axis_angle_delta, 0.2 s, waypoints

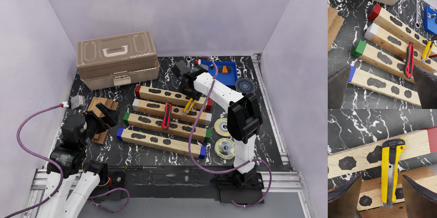R 388 -102 127, 50 -24 -83, -47 -88 -3, 59. L 198 250 253, 92 -14 -36, 7 -85 52, 91. Camera -179 11 947, 51 2 -86, 1 -100 -2

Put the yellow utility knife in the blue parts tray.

right position: -1.7 -0.5 1.1; rotation: -0.66 0.14 -0.74 2.2; gripper: 6.0
left position: 0.0 0.0 0.0; gripper: 9.1
